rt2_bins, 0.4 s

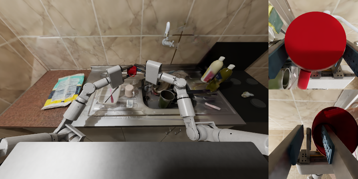R 618 -13 228, 58 82 -5, -1 -6 -100, 26. L 622 25 195, 58 -81 1, -1 1 100, 67. Base. Head 0 49. Camera 61 1 614, 66 0 -75, 0 -100 0

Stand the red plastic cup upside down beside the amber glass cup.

0 127 127 129 128 127 128 183 128 128 128 128 128 128 81 128 128 128 128 128
